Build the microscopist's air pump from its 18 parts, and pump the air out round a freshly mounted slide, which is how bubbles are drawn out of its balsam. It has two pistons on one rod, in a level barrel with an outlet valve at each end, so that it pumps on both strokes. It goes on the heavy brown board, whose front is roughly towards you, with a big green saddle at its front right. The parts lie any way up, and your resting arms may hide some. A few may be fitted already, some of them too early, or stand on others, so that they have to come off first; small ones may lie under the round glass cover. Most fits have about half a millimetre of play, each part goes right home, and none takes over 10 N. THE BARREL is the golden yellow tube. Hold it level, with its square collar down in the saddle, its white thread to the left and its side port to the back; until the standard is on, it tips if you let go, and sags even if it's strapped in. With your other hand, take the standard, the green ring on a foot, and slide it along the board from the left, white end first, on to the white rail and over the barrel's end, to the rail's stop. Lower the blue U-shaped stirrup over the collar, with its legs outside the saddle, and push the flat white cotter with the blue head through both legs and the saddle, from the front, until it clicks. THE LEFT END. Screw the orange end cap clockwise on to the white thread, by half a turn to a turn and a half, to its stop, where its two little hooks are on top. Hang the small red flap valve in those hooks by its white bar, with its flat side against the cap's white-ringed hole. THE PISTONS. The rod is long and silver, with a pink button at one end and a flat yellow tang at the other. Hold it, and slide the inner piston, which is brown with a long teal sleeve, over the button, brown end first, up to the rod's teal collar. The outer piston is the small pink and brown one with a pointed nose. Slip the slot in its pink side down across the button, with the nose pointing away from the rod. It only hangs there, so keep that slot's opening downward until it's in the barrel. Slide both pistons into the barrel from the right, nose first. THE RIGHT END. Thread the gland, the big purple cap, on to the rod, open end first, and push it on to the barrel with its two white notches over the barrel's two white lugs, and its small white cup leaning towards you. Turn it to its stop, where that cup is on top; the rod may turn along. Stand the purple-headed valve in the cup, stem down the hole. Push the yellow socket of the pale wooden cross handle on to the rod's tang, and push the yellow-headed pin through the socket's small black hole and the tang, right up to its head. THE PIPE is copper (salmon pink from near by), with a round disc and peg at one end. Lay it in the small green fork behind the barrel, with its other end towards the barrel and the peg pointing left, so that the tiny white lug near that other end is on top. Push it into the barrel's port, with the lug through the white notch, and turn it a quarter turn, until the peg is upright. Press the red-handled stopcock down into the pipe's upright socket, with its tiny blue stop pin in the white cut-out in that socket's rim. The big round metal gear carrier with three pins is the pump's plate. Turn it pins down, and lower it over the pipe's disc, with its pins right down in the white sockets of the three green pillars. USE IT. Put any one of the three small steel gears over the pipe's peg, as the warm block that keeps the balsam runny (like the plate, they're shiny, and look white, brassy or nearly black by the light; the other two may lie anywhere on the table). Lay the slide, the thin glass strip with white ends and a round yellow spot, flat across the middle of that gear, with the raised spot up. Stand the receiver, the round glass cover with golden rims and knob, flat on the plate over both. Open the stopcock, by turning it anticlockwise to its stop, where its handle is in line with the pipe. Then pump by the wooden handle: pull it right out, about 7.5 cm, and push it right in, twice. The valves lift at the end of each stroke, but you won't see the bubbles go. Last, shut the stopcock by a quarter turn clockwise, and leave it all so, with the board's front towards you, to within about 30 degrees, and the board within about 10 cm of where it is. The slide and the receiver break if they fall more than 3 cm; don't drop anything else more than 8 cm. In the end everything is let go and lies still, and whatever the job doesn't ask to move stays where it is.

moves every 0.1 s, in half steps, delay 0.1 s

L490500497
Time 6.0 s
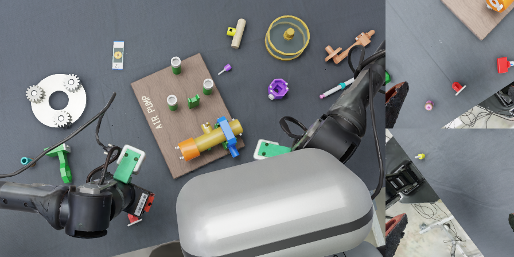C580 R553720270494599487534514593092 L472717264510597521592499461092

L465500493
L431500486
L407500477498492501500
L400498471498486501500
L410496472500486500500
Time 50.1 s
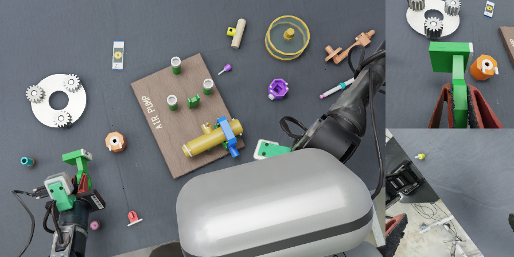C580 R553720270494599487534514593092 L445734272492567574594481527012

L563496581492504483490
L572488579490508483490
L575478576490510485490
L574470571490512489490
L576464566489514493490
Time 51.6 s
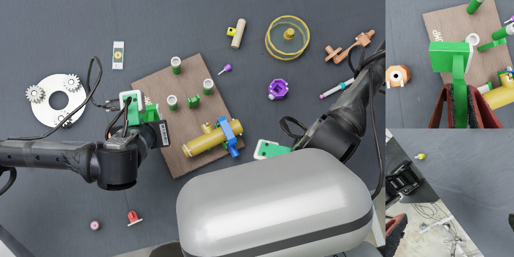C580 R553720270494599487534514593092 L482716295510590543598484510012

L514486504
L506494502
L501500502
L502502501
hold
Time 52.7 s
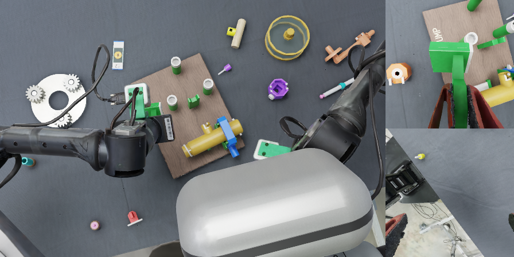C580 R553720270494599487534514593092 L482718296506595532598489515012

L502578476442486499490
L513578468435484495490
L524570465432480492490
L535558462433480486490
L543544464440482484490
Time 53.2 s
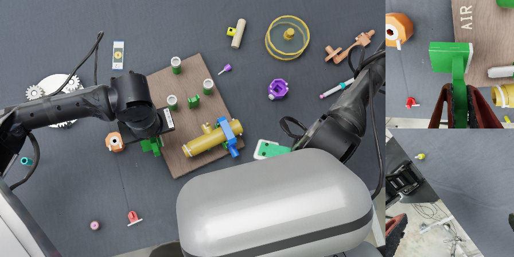C580 R553720270494599487534514593092 L483734289508597478594499534012

L543532470450482485490
L539522479460486485490
L528514487476492489490
L517508492489498495490
L508502492
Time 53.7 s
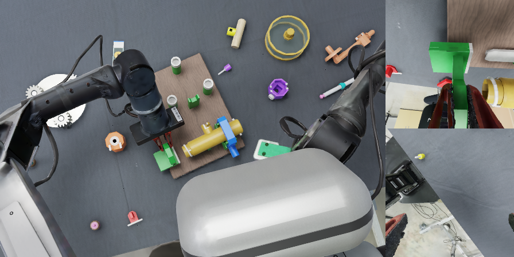C580 R553720270494599487534514593092 L489738285520587454590502544012

L506502493
L503502495
L503502495
L503502495
L503502495
hold
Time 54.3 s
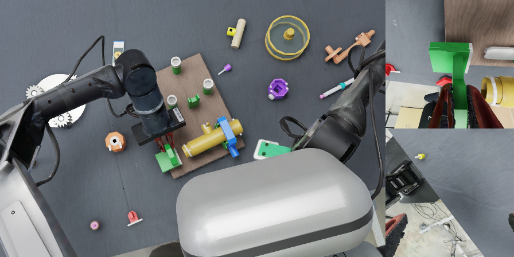C580 R553720270494599487534514593092 L490738284520586453590502543012

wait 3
L500502500
L502506501
L502508501
L501510502502500501490
L499506504
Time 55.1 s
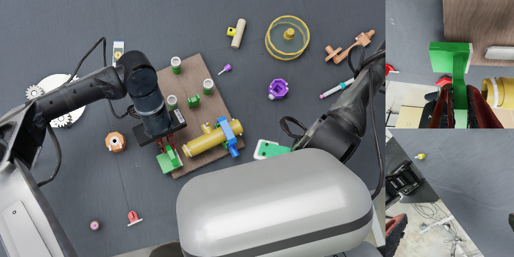C580 R553720270494599487534514593092 L490740284520586453590502543012

L499506502
L501508502
L501510502
L501508502
L499508502
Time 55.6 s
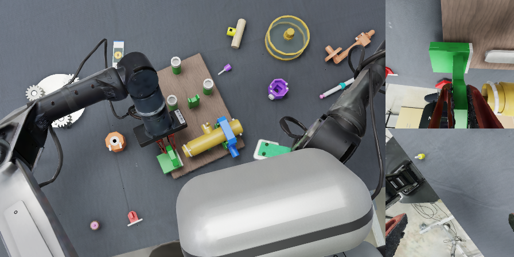C580 R553720270494599487534514593092 L491741284520586453590502543012

L499508502
L499508502
L499506502
L499506502
L499508504
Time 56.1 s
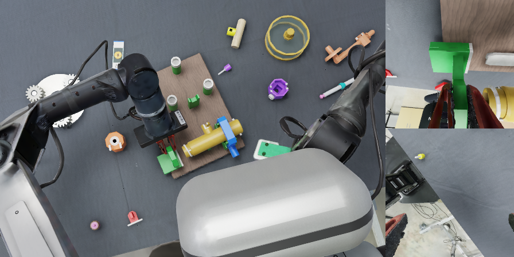C580 R553720270494599487534514593092 L491742284520586453590502543012

L499510504
L501510502
L501510502
L500500500
L500500500500500500490
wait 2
L499502502500500500516
L499502502500500500516
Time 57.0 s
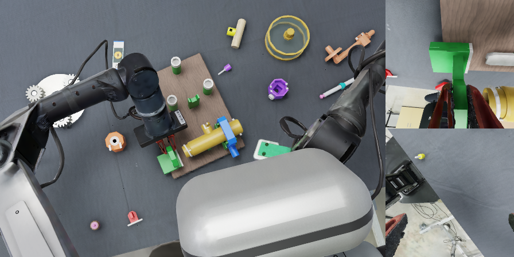C580 R553720270494599487534514593092 L491742284520586453591502542014

L500502500500500500512
hold
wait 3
L492476514
L487450527
L484430531
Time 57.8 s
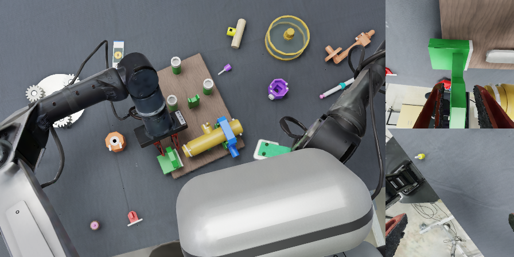C580 R553720270494599487534514593092 L490739284522584451590502543026

L484420529
L489448518
L493476511
L495492503
L496496499
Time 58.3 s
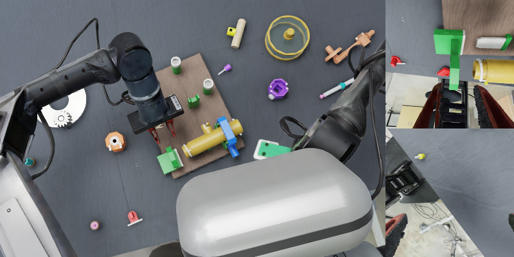C580 R553720270494599487534514593092 L489729289521586453591501542026

hold
hold
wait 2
L498502499502502499500
L494508500508506492500
L485518502517514484500
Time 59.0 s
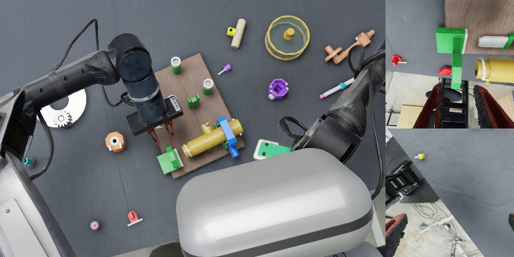C580 R553720270494599487534514593092 L488729288521586454592499540026

L475526502525520476500
L469528500530522471500
L462530496533524469500
L458528493538528473500
L459524491540528475500
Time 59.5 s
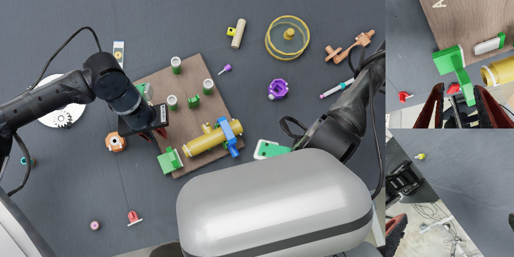C580 R553720270494599487534514593092 L483735289535590473594467511026

L461518490540528475500
L463514490539526479500
L468508489533522486500
L474506489525516490500
L484504492516508494500
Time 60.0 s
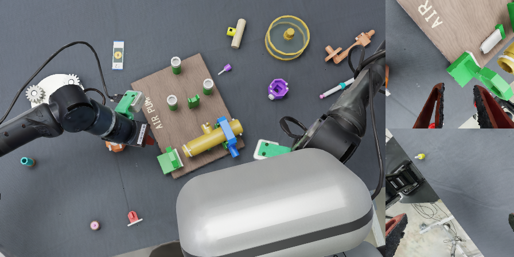C580 R553720270494599487534514593092 L477737288546588491585453476026

L491504496507502498500
L496502499
hold
hold
hold
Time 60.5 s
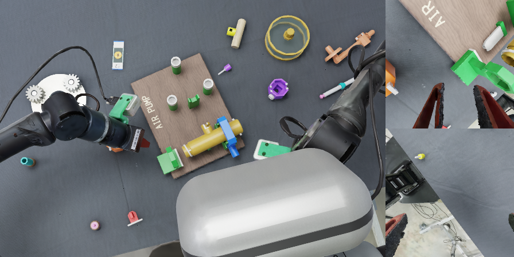C580 R553720270494599487534514593092 L475737287547588493585453475026

L502506499504504499500
L503514497511510497500
L502524492522516494500
L502534486531522492500
L500540477537528491500
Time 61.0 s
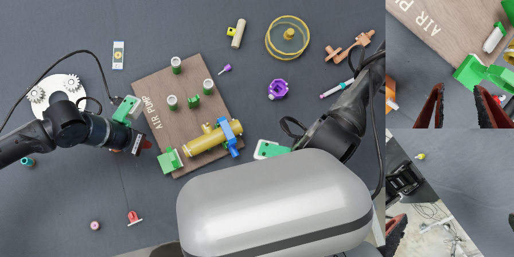C580 R553720270494599487534514593092 L477741288550586503578456456026

L502540469544532491500
L503534464546534491500
L505528456547534494500
L505520456547532496500
L506512452542530497500
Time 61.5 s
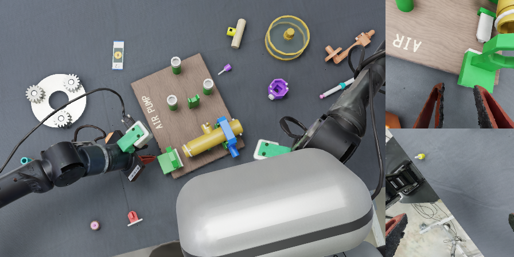C580 R553720270494599487534514593092 L479746282560577523554482418026

L505506458536524497500
L503502464525518498500
L500504475515510500500
L499502487
L500502494
